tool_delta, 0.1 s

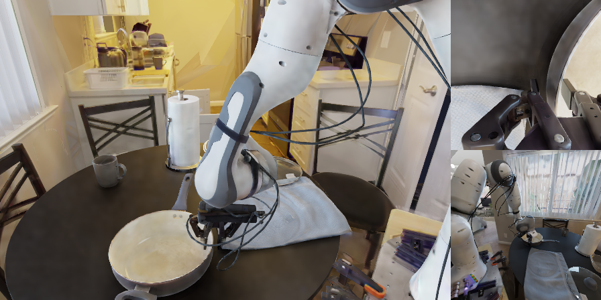R -40 556 607, -14 99 -1, -98 -14 -15, 33. Camera 600, 0 42 91, 100 1 0

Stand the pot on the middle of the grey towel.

R498504504498501500488
